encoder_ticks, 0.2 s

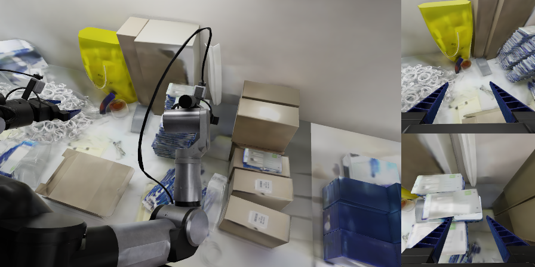R joints -36 -34 3 -95 -32 71 -77, 576 -274 248, 73 11 -67, 10 -99 -5, 85. L joints -8 8 8 -139 15 83 93, 441 219 282, 82 -13 -56, -16 -99 0, 103. Camera 44 -438 918, 55 17 -82, 29 -96 0
1640,1656,2079,967,1688,2861,1170,85,1956,2140,2141,471,2223,2997,3108,103

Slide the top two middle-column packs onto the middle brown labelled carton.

1640,1657,2080,967,1688,2861,1170,50,1956,2140,2141,471,2223,2997,3108,103
